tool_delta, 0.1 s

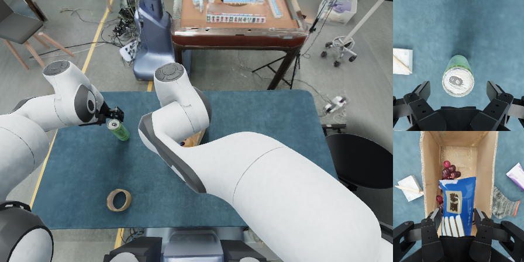R -60 644 289, 0 100 0, 92 0 -39, 50. L -374 694 349, 1 100 0, -99 1 -13, 85. Camera 862, 0 91 40, 100 0 0

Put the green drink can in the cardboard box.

R500500503 L500500500500500500501
